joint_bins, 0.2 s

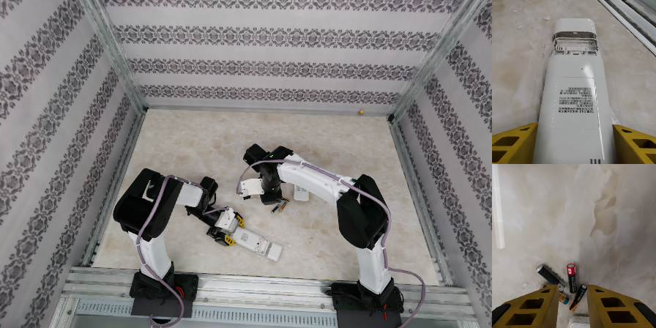R joints 46 121 97 -63 1 -54, 292 -6 67, 6 2 -100, 98 17 6, 21. L joints -20 107 40 -28 59 96, 172 95 12, -33 -78 -53, -92 38 1, 53. Camera -88 45 872, 53 3 -85, 5 -100 -1

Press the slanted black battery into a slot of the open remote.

126 131 131 127 128 124 58 128 129 128 128 129 129 104
